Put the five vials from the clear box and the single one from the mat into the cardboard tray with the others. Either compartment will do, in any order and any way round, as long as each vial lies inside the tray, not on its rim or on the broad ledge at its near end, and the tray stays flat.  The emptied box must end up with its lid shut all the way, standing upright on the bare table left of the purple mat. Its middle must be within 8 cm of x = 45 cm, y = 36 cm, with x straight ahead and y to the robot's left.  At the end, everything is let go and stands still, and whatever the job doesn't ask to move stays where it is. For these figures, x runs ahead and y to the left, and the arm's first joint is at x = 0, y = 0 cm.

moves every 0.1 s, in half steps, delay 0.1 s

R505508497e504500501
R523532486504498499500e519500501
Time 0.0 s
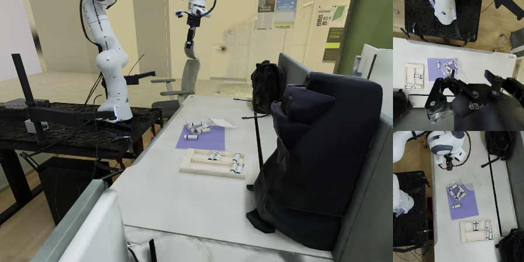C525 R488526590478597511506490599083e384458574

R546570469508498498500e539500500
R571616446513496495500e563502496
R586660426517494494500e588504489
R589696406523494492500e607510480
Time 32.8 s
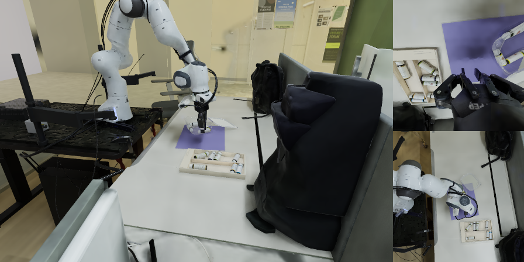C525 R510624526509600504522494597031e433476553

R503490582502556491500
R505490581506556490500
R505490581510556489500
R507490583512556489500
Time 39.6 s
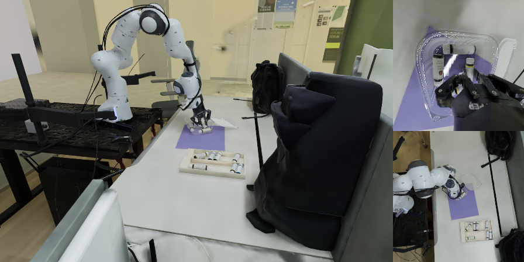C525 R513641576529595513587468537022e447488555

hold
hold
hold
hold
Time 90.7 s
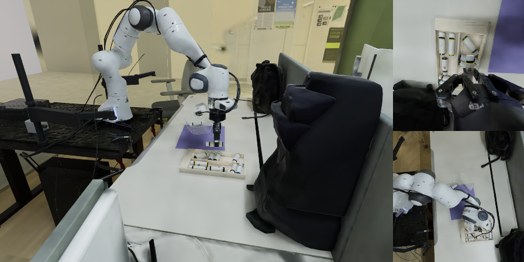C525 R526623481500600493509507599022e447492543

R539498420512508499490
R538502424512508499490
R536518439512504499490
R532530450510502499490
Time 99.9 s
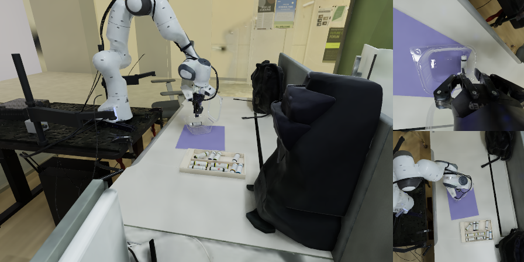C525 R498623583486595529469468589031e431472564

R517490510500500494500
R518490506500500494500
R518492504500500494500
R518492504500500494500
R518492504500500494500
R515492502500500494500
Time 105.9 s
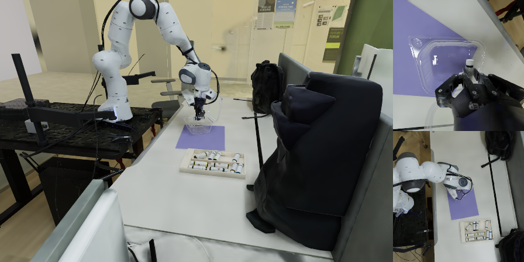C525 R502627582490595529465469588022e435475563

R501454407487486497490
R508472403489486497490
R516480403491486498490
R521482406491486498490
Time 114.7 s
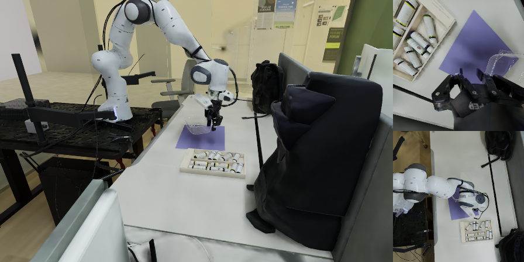C525 R520621528489599512452485587042e439482549

R487486586507516496500
R493488576507516494500
R498488563507514494500
R505492542504510493500
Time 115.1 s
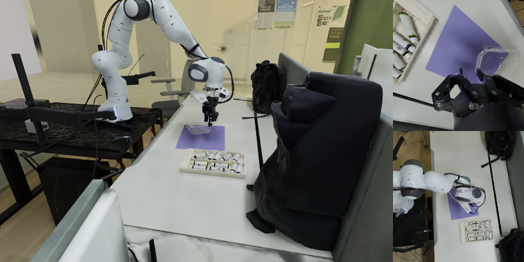C525 R516620541489598514458482589042e437478553

R507492535504510493500
R510494530504510493500
R511494532505508495500
R514494529505508495500
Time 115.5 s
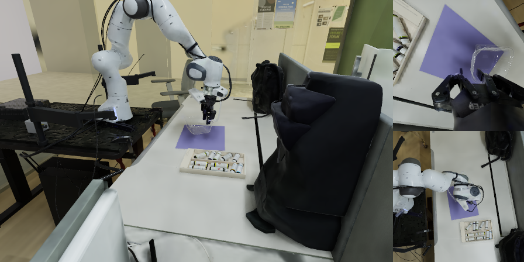C525 R514619545489598516460481590042e435476555

R516494529504508493500
R516494529504508493500
R515494527504506493500
R515494527504506493500
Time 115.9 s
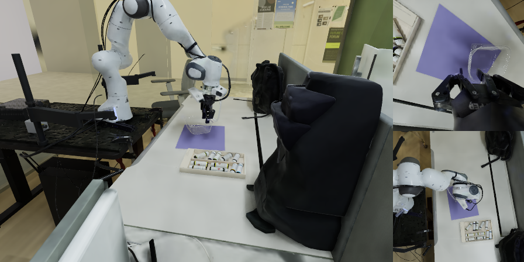C525 R513619549489598516462480590042e434476556

R518494520502506493500
R519494516502506493500
R521494511502506493500
R521496509502504493500
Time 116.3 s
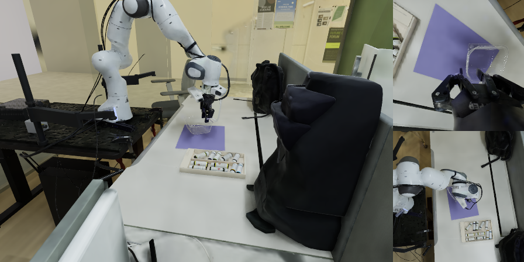C525 R512619551489598517463480591042e434475557

R520496507504504493500
R520496507504504493500
R518498506502502493500
R514498505
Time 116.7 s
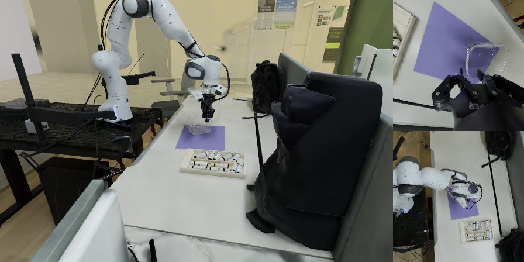C525 R514619551491598517464480591042e434475557

R507500502
hold
hold
hold
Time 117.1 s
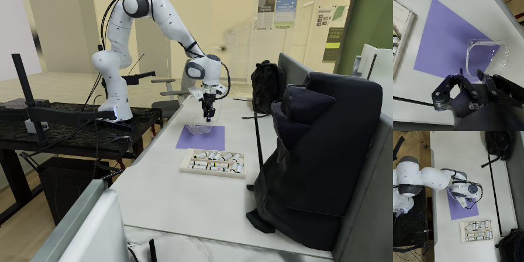C525 R515618552492598518465481592042e434475557

hold
R499522502500502500500
R495544505500504500500
R495544505
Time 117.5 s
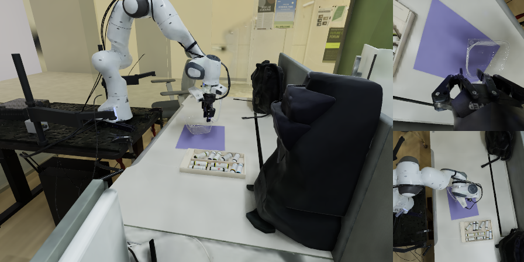C525 R515619552493598518464481591042e434475557

R496550507
R501550510501504502500
R503538510
R504538509
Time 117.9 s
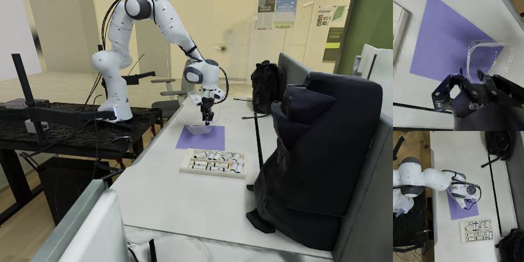C525 R513625552493598518465481592042e436477556

R504536509
R506534507
R506532507
R506530507
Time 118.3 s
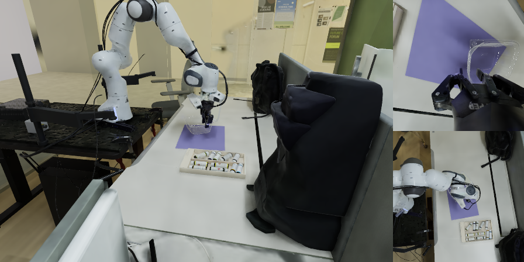C525 R513628553493598518465481592042e439479555

R506530507
R508530508
R508526506
R508520506
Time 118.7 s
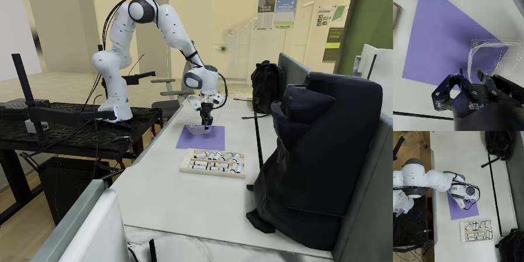C525 R513631554493598518465481592042e440481555

R509514504
R509510504
R511508503
R509508504501502502460
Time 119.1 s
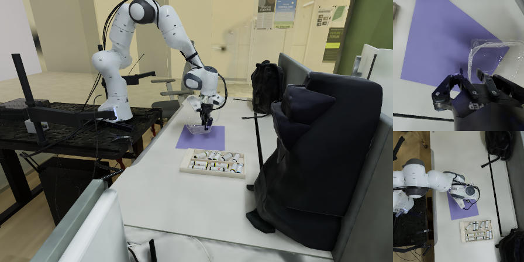C525 R512632554493598518465480592042e441481555

R511510503501502502460
R509508502501504502461
R506506500501504502471
R502502501501502502481
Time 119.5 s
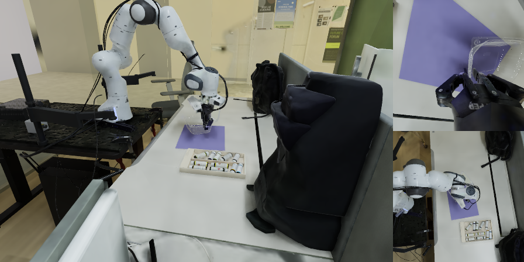C525 R514633554493598518466480592015e442482555

R500498500500502500490
R498498501500500500492
R496498501500500500492
R496498501500500500492
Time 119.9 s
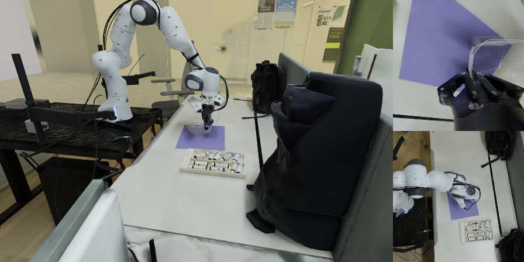C525 R514634554493598518467480592008e442482555

R496498501
R496498501
R496498501
R496498501
R496498501
R496498501
R496498499
R496498499
R496498499
R496498499
R498476515
R499456529
R502456555
R503462576
R503474590
R502486597
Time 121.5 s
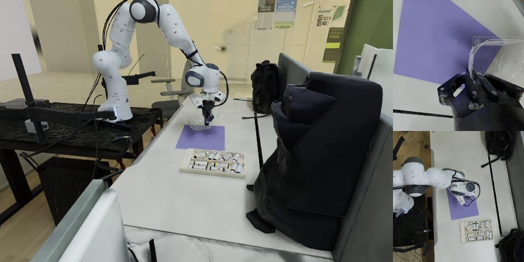C525 R515629562493598519466480592008e440480558

R504492594
R507494589
R510494586
R512494586
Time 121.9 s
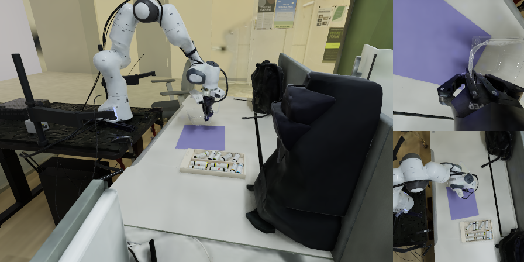C525 R515629578492598519466479592008e441479563

R516494587
R519494588
R521494590
R523496589
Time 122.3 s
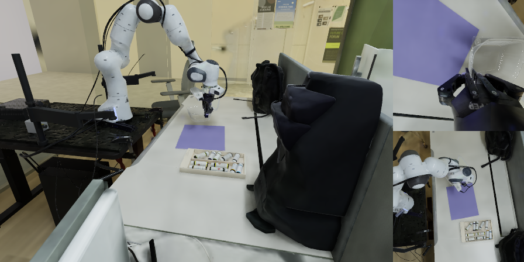C525 R515628591491598519467479592008e441479568

R528498590
R528500590
R529504588
R528506577
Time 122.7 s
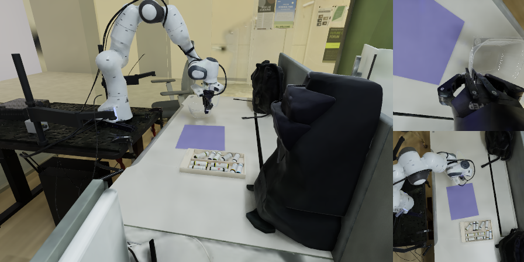C525 R515626606492598519467480592008e441480574

R528510561
R529518548
R528522536
R527524526
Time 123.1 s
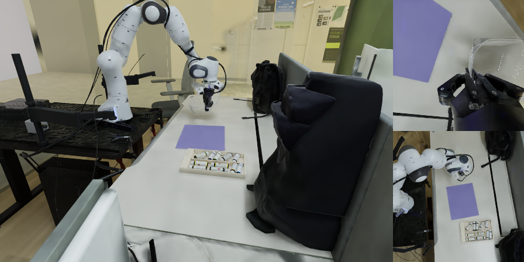C525 R516626616492598519467479592008e442481577

R525528518
R526530512
R525530508
R524530504
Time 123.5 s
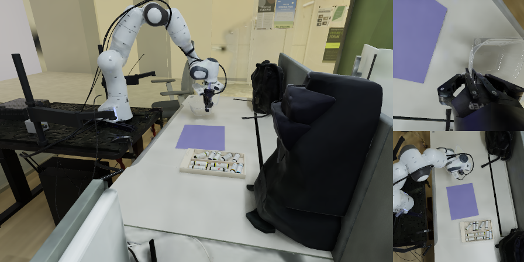C525 R516629619491598520468479592008e444483579

R523530502
R523530500
R523526500
R524522498
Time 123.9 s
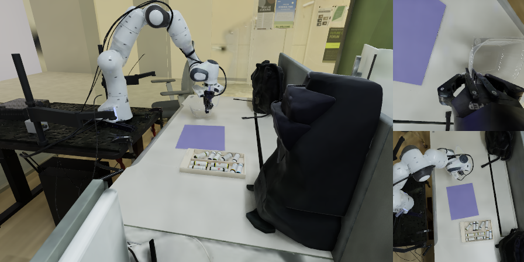C525 R516632619491598520468478592008e446485579

R524516498
R524512498
R522510498495496497492
R522510496495496497492
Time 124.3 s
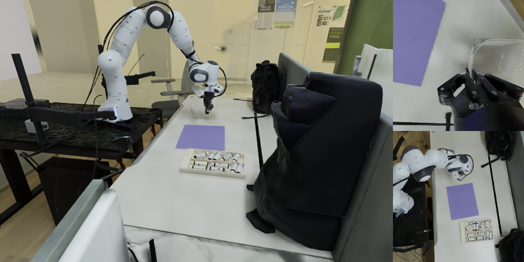C525 R517633619491598520468478592008e446486579

R518510497
R512510497
R506506498
hold
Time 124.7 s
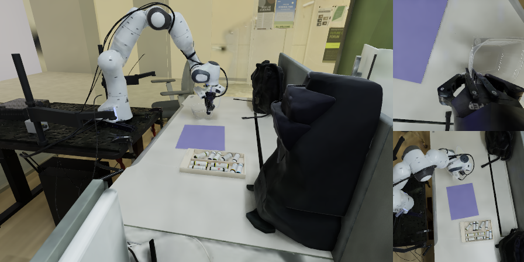C525 R519634619492598518466480592008e448487579

hold
hold
hold
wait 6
R498498499500500500523
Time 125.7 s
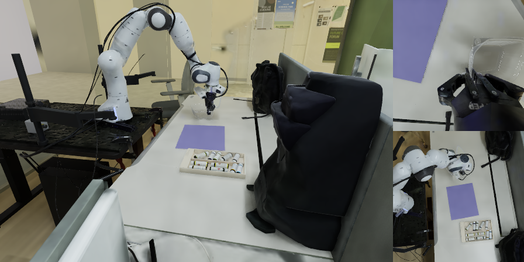C525 R520634619492598518466480592008e448487580

R498498499500500500523
R498498499500500500522
R498498499500500500513
R498468494
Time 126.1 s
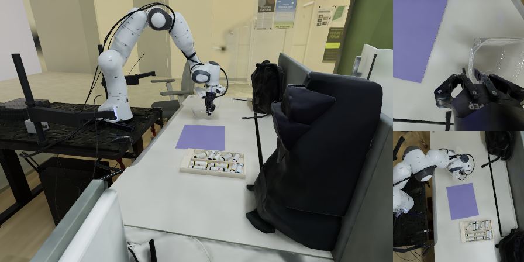C525 R520634619492598518466480592029e448487580

R501440489
R500414492498500501500
R499396496496502499500
R493392504491502498500
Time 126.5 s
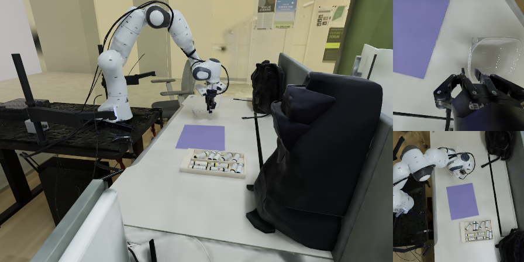C525 R521628619493598518466481592031e445484580

R488394509489500497500
R483398515487500497500
R483402515486500495500
R485402514486500495500
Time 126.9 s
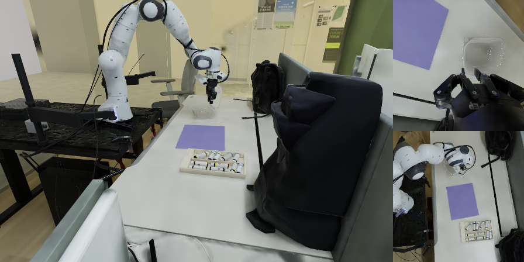C525 R522612621495599513466486593031e437477581

R487404512486500495500
R491406515486500495500
R498408517486500495500
R515416527487500497500
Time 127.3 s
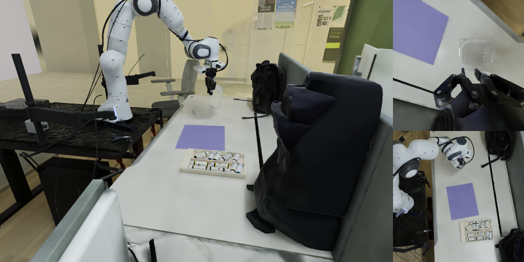C525 R521598624498600506466494594031e429471582

R532422537489500499500
R551442547494500500500
R565460551
R573482551
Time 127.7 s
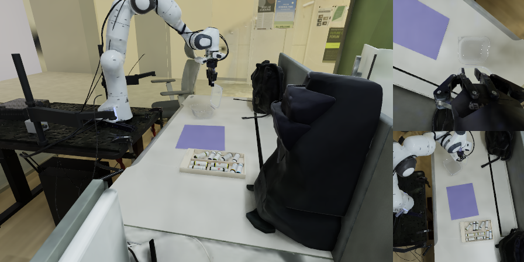C525 R524586629500600501466499594031e426470584

R578498554
R580510554
R581512555
R578510554
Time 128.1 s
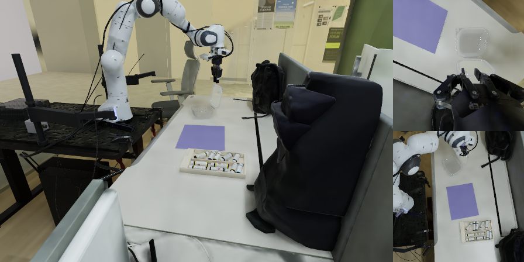C525 R533583635500600500467500594031e432474587

R578508554
R576510553
R574512553
R565536549
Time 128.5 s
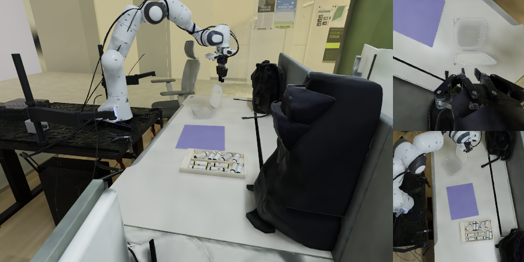C525 R542583642500600500467500594031e440481590

R553558546
R527578532
R505588519
R481566505
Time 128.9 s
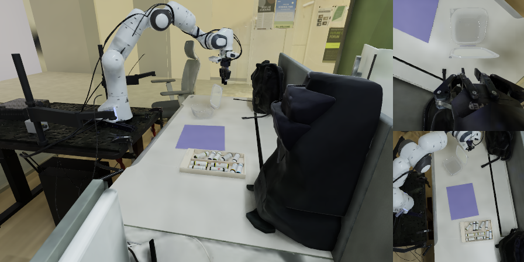C525 R546590647499600500467500594031e445488593

R464542495
R447518487
R435504480
R425494474
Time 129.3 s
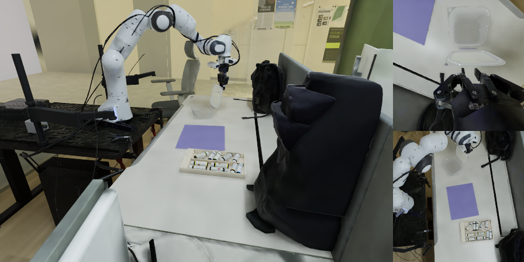C525 R543598647498600499467500594031e445489593

R418490470
R413494467
R408498466
R405508469
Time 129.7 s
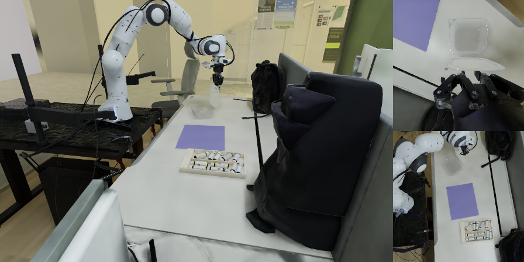C525 R533597643499600498466501594031e439482591

R401514470
R400522472
R398526473506500500500
R400534474506500500500
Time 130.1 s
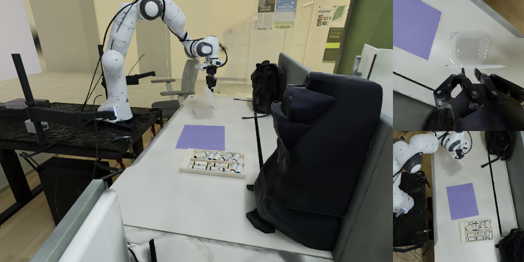C525 R521600638499600497466502594031e433475589

R405538475506500500500
R416550480508500498500
R425560482508502498500
R439566487506502498500
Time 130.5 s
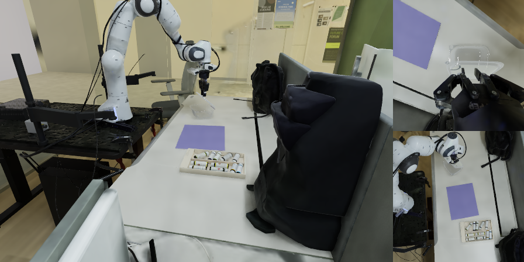C525 R509607634499600498465502594031e428472588

R449566488
R467552494
R481548497
R490546501
